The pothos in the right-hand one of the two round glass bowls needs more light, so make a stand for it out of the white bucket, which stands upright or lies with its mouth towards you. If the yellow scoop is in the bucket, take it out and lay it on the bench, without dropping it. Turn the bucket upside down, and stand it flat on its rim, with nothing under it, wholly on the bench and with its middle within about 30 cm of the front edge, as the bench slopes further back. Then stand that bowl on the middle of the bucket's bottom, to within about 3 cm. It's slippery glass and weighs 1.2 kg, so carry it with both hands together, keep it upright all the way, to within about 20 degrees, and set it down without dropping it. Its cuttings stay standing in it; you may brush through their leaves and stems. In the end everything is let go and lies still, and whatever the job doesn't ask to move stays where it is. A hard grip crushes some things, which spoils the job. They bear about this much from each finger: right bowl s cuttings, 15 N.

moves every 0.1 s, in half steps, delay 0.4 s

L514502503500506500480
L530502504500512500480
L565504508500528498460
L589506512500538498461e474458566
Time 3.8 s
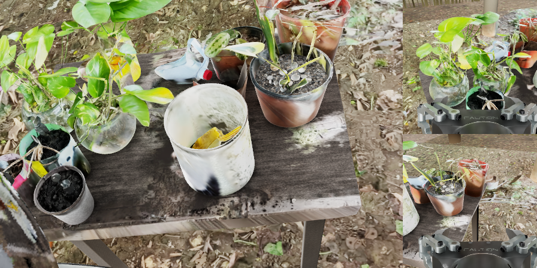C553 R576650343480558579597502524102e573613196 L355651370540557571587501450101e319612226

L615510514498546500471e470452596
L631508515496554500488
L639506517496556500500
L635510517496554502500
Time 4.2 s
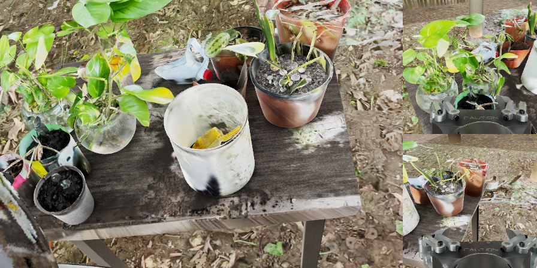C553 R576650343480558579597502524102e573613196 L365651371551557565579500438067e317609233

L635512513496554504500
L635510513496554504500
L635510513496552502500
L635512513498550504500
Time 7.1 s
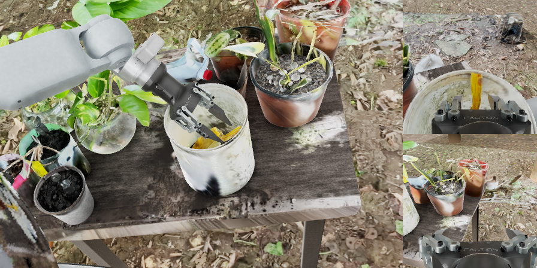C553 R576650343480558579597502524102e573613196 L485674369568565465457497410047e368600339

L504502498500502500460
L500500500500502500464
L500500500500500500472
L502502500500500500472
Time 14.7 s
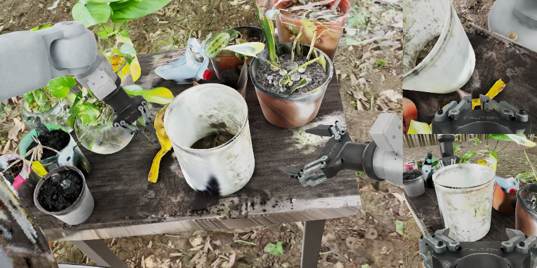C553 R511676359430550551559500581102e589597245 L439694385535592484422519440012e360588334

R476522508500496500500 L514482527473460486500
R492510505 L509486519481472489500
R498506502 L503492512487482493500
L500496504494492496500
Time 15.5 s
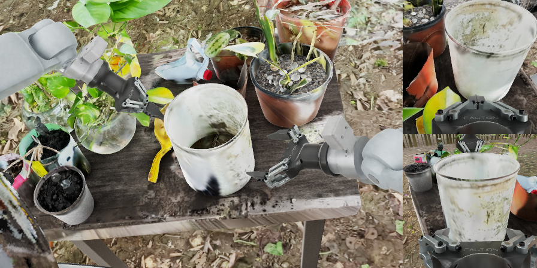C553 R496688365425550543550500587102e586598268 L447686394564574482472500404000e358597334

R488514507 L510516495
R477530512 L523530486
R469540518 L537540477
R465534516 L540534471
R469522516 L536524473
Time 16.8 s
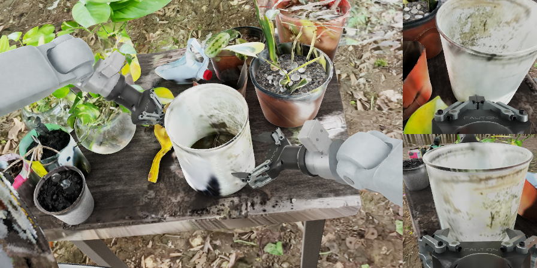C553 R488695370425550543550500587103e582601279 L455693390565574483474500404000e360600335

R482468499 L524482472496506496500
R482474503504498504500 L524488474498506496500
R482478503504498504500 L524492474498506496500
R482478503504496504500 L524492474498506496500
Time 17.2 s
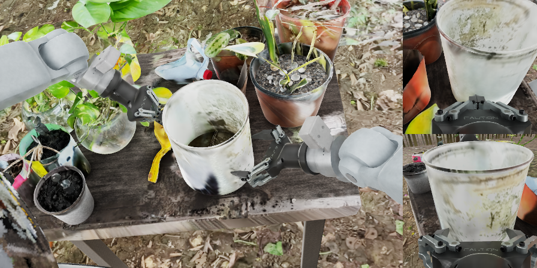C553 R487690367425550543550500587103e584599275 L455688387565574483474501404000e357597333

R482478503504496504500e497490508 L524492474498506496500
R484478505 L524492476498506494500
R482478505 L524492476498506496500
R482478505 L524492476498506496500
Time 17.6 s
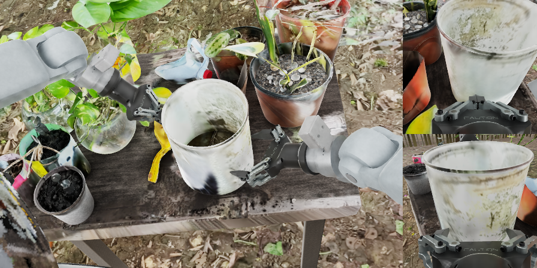C553 R487689367425550543550500587103e584598274 L455687387565574483474500404000e356596333

R482478505 L524492476498506496500
R482480503 L524492476496508496500
R482480503 L524492476496508496500
R482480505 L527492478498506494500
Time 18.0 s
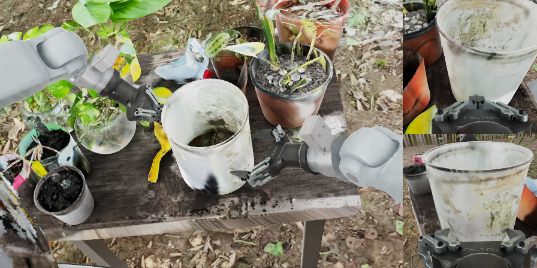C553 R487689367425550543549500587103e584598275 L455687387565574483474501403000e356596333

R482480505 L527494478498506494500
R482480505 L524492476498506494500
R484478503508498501500 L526488476498506496500
R486474501512498497500 L528486474498506496500
R487468493522498493500 L532480468498506494500
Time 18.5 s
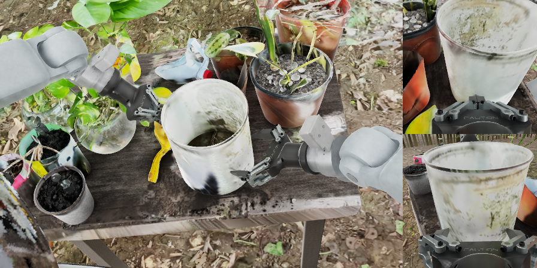C553 R487689367425550543549500587103e584598275 L455687387565574482473500404000e357596333

R489464489531498488500 L531476462498506494500
R489462483535498488500 L533472460498506496500
R489460481535498486500 L533470460498508496500
R489460481535496486500 L533470460498508494500
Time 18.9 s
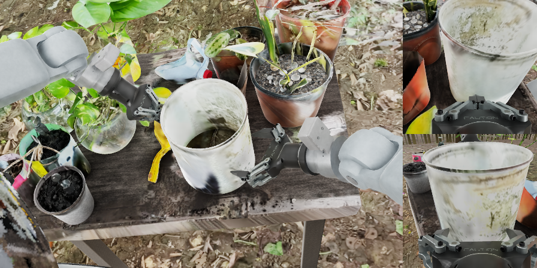C553 R488688367427551546549494587103e584597273 L455686387565574483474500404000e356596333

R487460479535496486500 L533472460498506496500
R488462477535496486500 L535470460498506496500
R488462477535496486500 L535470458498506494500
R486464477533494486500 L533470458498506494500
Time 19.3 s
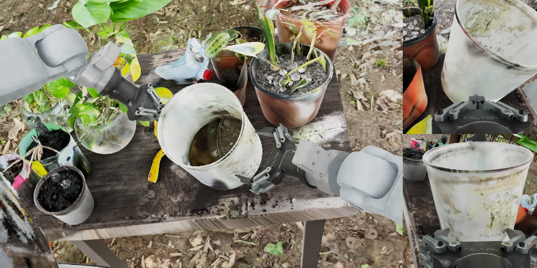C553 R490684365434548558547467582103e587597265 L457683383565574482473500404000e355594332

R486468475533494486500 L531470458498506496500
R484470477535494488500 L531472462498506496500
R483476479535494488500 L530474466498506494500
R483480483535492488500 L526478470498506494500
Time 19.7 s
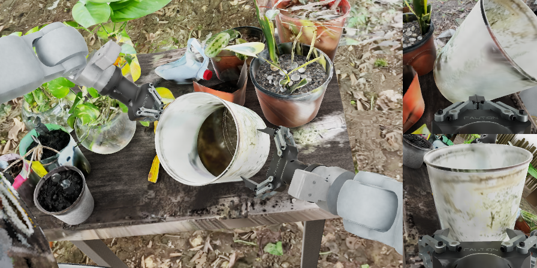C553 R493680362440541568541442571103e588597257 L459679380565574482473500404000e353592331

R481482485533490488500 L526480472498506494500
R483486489533490488500 L526480472498506496500
R483486491535490486500 L526480474498506496500
R483488491535490486500 L526480474498506494500
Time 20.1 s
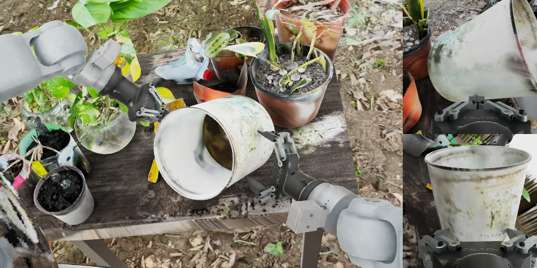C553 R494676360443530577531422554103e589598253 L460676378564574482473500404000e352590330

R483488491533490486500 L526482472498506494500
R485488491533490484500 L526480472498506494500
R485488491535490484500e493502543 L526478472498506496500
R485490493535488484500e491500549 L526478474498506496500
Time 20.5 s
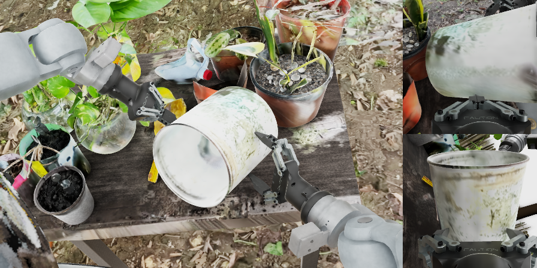C553 R494674359443517580520408533103e588600256 L461675377564574482473500404000e352589329

R486490495533486482500 L526480474498506494500
R490490499533486482500 L528480474498506494500
R490490499533486482500 L528478476498506494500
R490490501531484482500 L529480480498508494500
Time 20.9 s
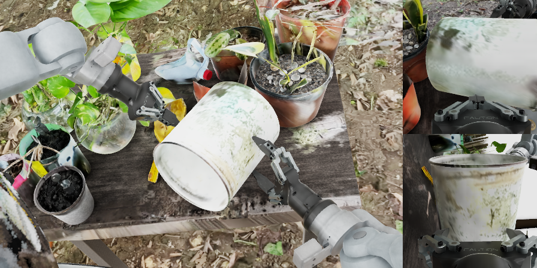C553 R494672358440504580507401510103e587601261 L461673376564575482474500404000e352589329

R492490503531484480500e490492537 L529480480498508496500
R494490504531484478500e489488539 L531480482498506496500
R494488504531484478500 L529480482498506494500
R496488506531486478500 L531480482498506494500
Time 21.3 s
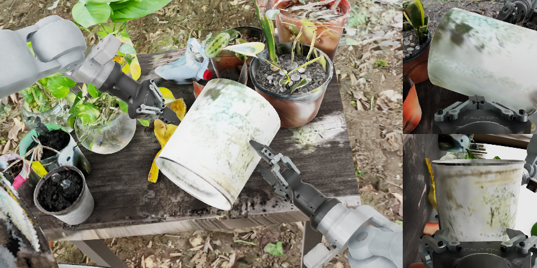C553 R494671358434495575493401487103e586602267 L461672376565574482474500403000e352588329

R496488506531486478500 L529480482498506496500
R496488506530486476500 L531480480498506496500
R496486506530486476500 L531480482498508494500
R497488510530488474500 L531484482498508494500
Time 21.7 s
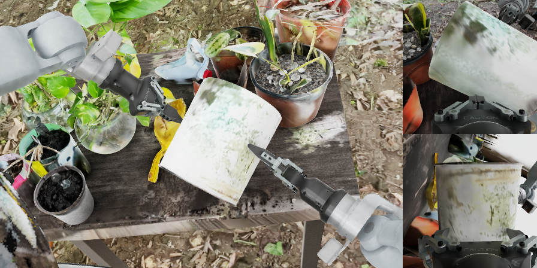C553 R495670358426491567481408466103e585600272 L462671377565574482474500403000e353588330

R497490510528488474500 L529488484498506496500
R499496512528488474500 L531494484498506496500
R503502514528488474500 L533500486498506496500
R503506516526490472500e500498500 L535506488498506496500
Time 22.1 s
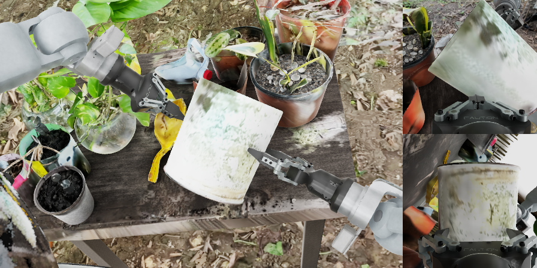C553 R496669358419492558469422446103e584599274 L464669378565574482474500404000e354588330

R503506516526490470500e502498494 L537508489498506496500
R505502520526492472500 L537508487498508494500
R505502520526492472500 L537508487498508494500
R503502518526492472500 L535508488498506496500
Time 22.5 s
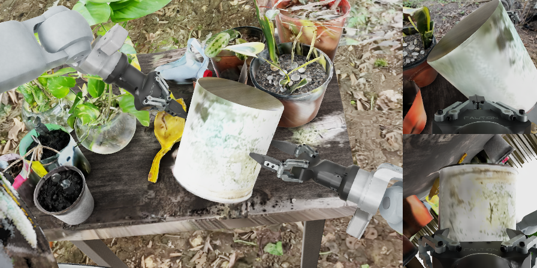C553 R497671360414498550461440430103e583597276 L465671380565574482474500403000e356588332

R503502516526492470500e505498484 L533508488498506496500
R501502516526494470500e508502475 L533508490498506496500
R501496518526496474500 L536510492498506496500
R497504514524498476500 L533516490500506496500
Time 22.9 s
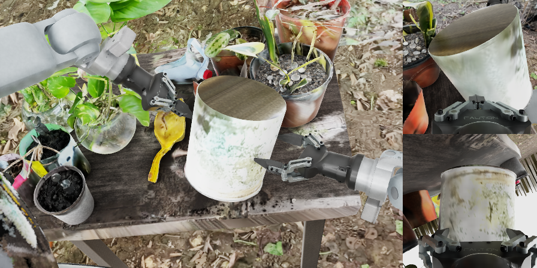C553 R500675362412510546454463420103e583595276 L468674382565574482473500404000e359590334

R493508513525498480500 L531524486500506496500
R486514505519498489500e503524492 L529526480498506496500
R482514503512496495500e503534490 L525524478498506496500
R484508503510498499500 L526518476498506496500
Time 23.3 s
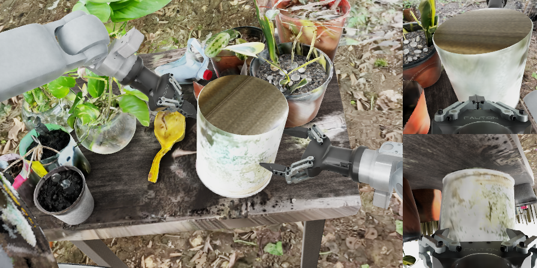C553 R503679365414522546451487414103e584595273 L471678384565574482473500404000e362592336

R484500503508498499500 L527508478498506496500
R482498501 L524506476498506496500
R482498503e500520496 L524506476498506496500
R482500501e502524494 L524508476498506496500
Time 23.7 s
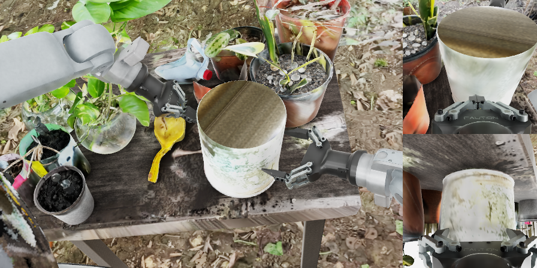C553 R504685366416526549450501413103e585598272 L471684385565574482474500404000e364595337

R484500501 L526506476498508494500
R486504499 L528506474498508494500
R486506497 L526504472498508496500
R486504497 L526500472498508496500
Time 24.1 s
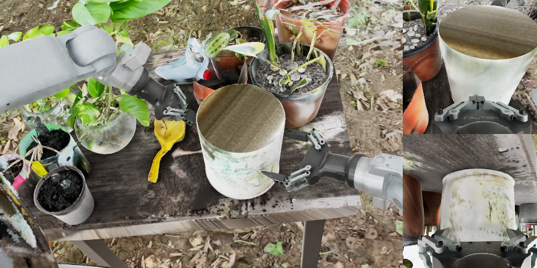C553 R503687366417525549450503414103e585601272 L471687385565574482474500403000e365597337

R488504497 L528496472498508496500
R488504497 L528494472498508496500
R488502497 L528494472498508496500
R488502497 L528492472498508494500
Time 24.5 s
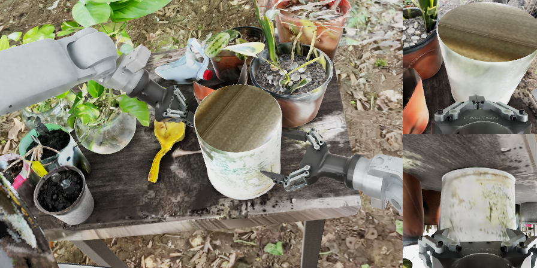C553 R503687367416524549450504413103e585602272 L470689386565574483474500403000e365598337

R488502497 L528492472498506494500
R488502497 L528492472498506496500
R488502495 L528492470496508496500
R488502495 L528492470496508494500
R488502497 L528492472498508494500
R488502497 L528492472498506494500
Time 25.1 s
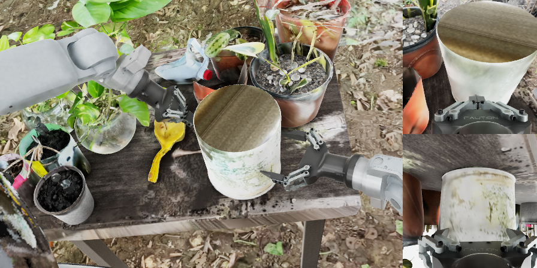C553 R503688367416524549450504413103e585603272 L470689386565574483474500403000e365598337

R488502497 L528490472498506494500
R488502495 L528490470498506496500
R488502495 L528490470496508496500
R488502497 L528490470496508494500
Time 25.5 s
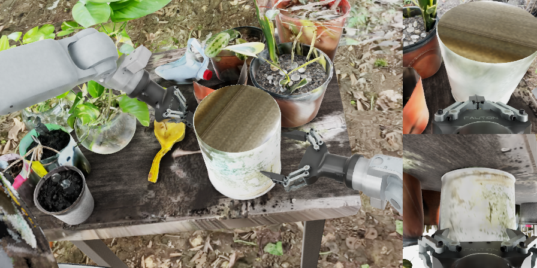C553 R503688367416524549450504413103e585603272 L470689386565574483474500403000e365598337

R488502497 L528490472498508494500
R488502497 L528490472498508494500
R488502497 L528490472498506494500
R490500497 L524492474498506496500
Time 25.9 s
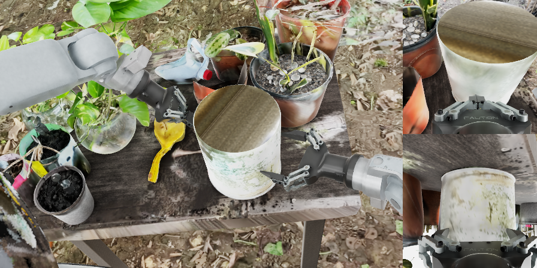C553 R503688367416524549450504413103e585603272 L470689386564575483474500403000e365598337

R490500497 L522492476498506496500
R496498496502498500500 L513494483498504496500
R502494498 L503496490498504498500
R515490487 L484492501500504500500
R529484478500502500500e513498455 L467488518502502502500
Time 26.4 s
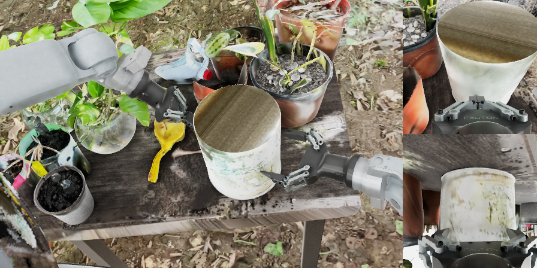C553 R503688367416524549450504413103e585603271 L470689386565574483474500403000e365598337

R541478455498508496490e520488414 L446472536507504508500
R539474431496508494490 L435458541509506511500
R522466410491510493482 L433436543513510515500
R507464401489514489487 L429430541515514521500
R468466412489514491485 L421434545515516521500
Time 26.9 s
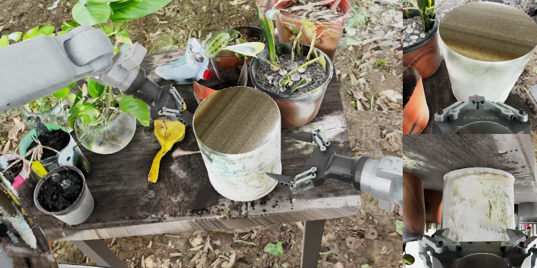C553 R507686363417525550450504414102e586602264 L466687387563575481471500404000e365596337

R439470428489514491491 L417446546515516519500
R400478447489512491494 L403464549513514519500
R381486462489512489500 L397470551513514519500
R361494467489510489500 L393478553513514519500
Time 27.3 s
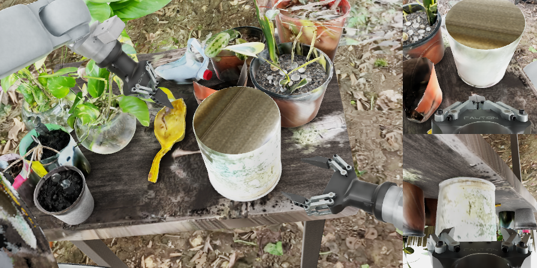C553 R512682346425536555442502419083e589598239 L452675395552584483463504407000e364587336

R360498469487510491500 L397480553513514519500
R365504483487508493500 L407486548513512517500e514476499
R374508499489504493500 L417492544511510515500e514476501
R388514528494502494500 L432506535509508513500
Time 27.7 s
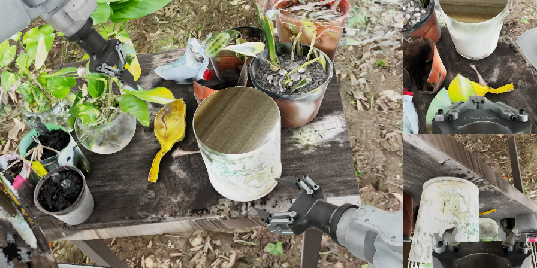C553 R496681338436548560432502426076e587598231 L432667404538591486451507413000e365581335

R399516551496502496500 L444516528507506510500
R411520570 L455522521507506508500
R415520580500502498500 L457524521505506508500
R420522586500504496500e413504634 L459522521505506508500e515500507
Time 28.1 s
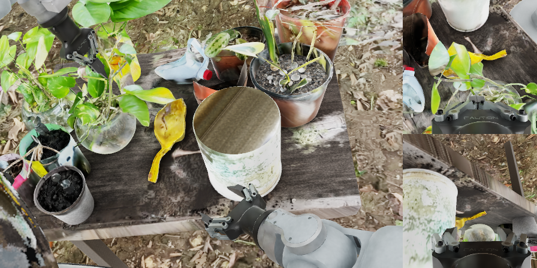C553 R471683338444556561427501432076e587600261 L414665413526596491443508418000e367577335

R420522586498502496500e406498621 L457524521505506508500e514498505
R420518590500502496500 L457522521507506508500
R424518593500504496500 L457522521507504508500
R420522588 L457524519505506508500
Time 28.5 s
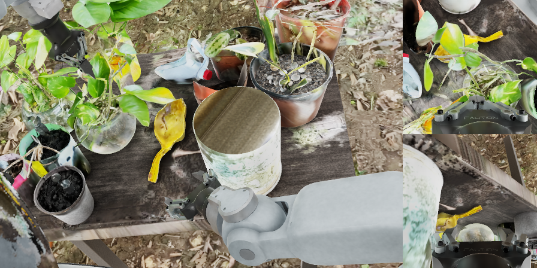C553 R453687351446559560426500433076e574604293 L404669418521598494439508421000e367579336

R422522589500504498500e400498569 L457524521505506508500
R433520579498506496500e406490558 L465520518505504508500
R443512574 L471516516504504506500
R463508553 L481512511502504504500
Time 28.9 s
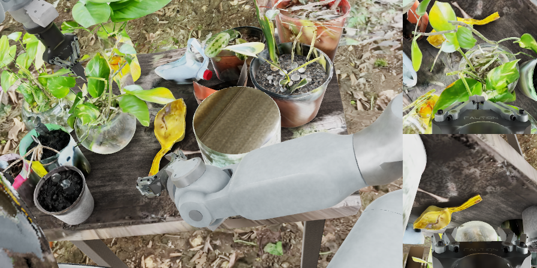C553 R436691367448562559425501434076e555606314 L396674422515599498435508424000e369580337

R476508536 L486510507
R491506515 L494504504
R496500506e490492505
Re494490504
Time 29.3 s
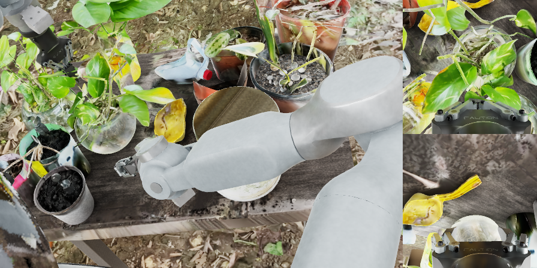C553 R422695381451563560423501436076e539606324 L389678425511599500433508426000e370583338

hold
hold
hold
hold
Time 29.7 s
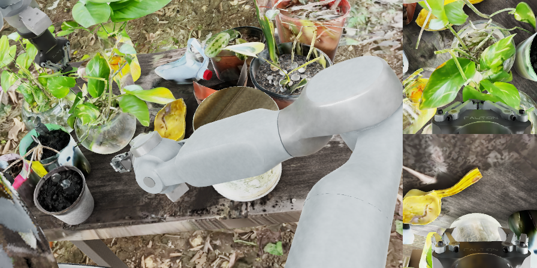C553 R420696384451563560423501436076e535607325 L387679426510599500433507426000e371584338

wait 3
R496508504 L500510500
R495516508 L500520500
R487532517498502500500 L498544502
R482546523 L498560506502502502500
R476552530 L498570504
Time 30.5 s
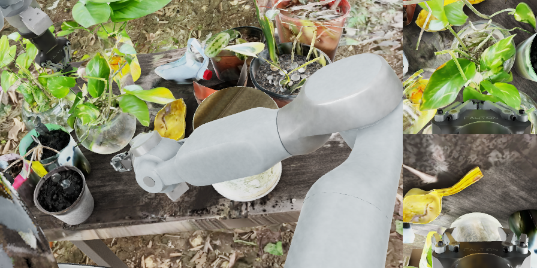C553 R420696384451563560423501436076e534607326 L387679426510599500432507427000e371585338

R478552534498502498500e453522511 L500566504
R476542534e453516511 L498556502
R476534536 L498546502
R480522533 L504534500
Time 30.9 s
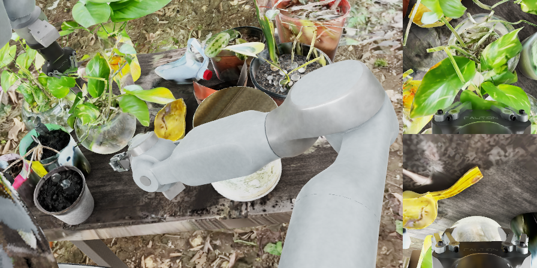C553 R417702388451563560423500436076e530610327 L387689426510600500432507427000e372589339

R484514531502502500500 L508528495500500498500
R484496529504502502500 L515518489498502496500
R486484529504502504500 L521514485
R488470531506502506500 L527508484498504496500
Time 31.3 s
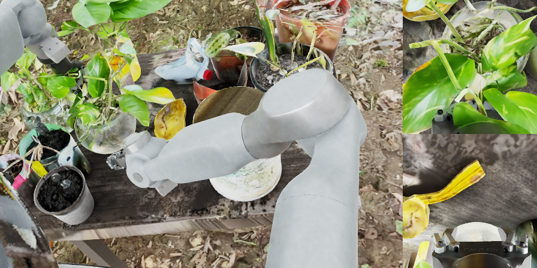C553 R411709395452564560423501437076e521614329 L388700426510600500432507427000e374596341

R484458535509502507500 L535510478496506494500e488506497
R488442535509502507500 L540500473494506494500e486500495
R490428535511502507500 L546492469494504494500
R496412532511504507500 L550480469494506494500
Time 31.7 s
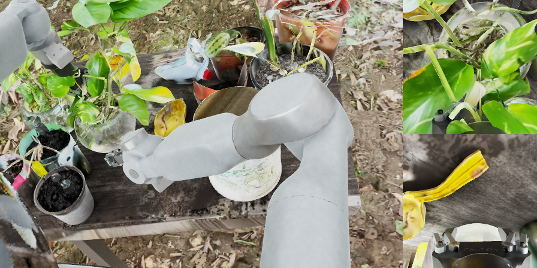C553 R409711398452564560422501437076e518615329 L389702426510599501432508427000e374597341

R498398532513504509500 L550472469496506494500
R494406532513502509500 L544480471496506494500
R490416533513502509500 L540492471494508494500
R486430535511502507500 L536506473494506496500
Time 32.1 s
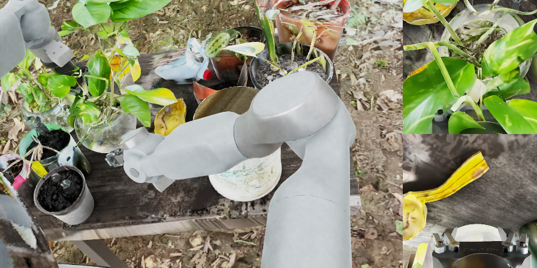C553 R410710397452565559423500437077e519614329 L390699425510599501432508427000e371595340

R484434537511502509500 L534510476494506496500
R483438539513502509500 L533512478494506494500
R483438539513502509500 L533512478494506494500
R483438539513502509500 L533512478494506494500
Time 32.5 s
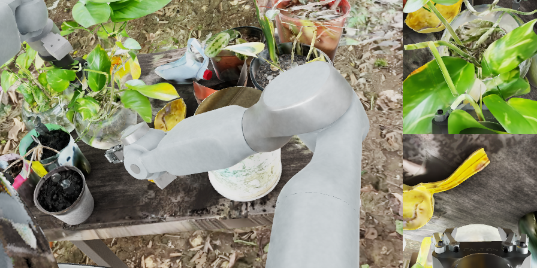C553 R412705396452565559422501437077e522611329 L392694423511599501432508427000e369590338

R483438539513502509500 L533512478494506496500
R483438541513504509500 L533512480496506496500
R483438541513504509500 L533512480496506494500
R483438539513502509500 L533512478494506494500
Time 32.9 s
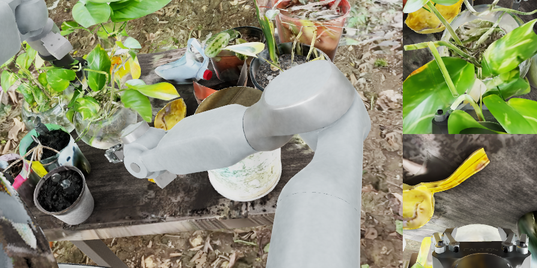C553 R412704396452565559423500437077e523610329 L392694423511599501432508427000e369590338

R481438539513502509500 L530512476494506496500
R483438539513502509500 L531512478494506496500
R483438541513502509500 L533512480494506494500
R483438541513502509500 L533512478494506494500
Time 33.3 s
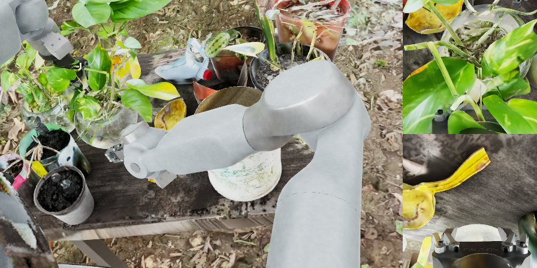C553 R412704396452565559422500437077e523610329 L393693423511599501432508427000e369590338

R483438541513504509500 L533512480496506494500
R485438541513504507500 L535512480496506496500
R483438541513502509500 L533512478496506496500
R481438539513502509500 L531514478494506496500
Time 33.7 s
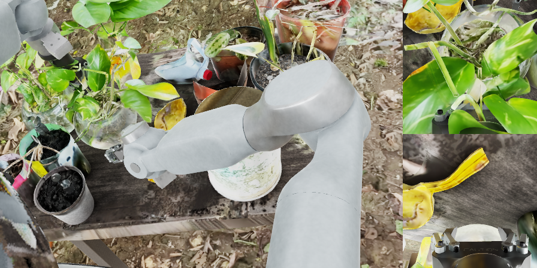C553 R412704395452565559423500437077e523610329 L392694423510599500432508427000e369590338

R483438539513502509500 L531514478494506494500
R483438541513502509500 L533512478494506494500
R483438541513502509500 L533512478494506494500
R483438541513502509500 L533512480494506494500
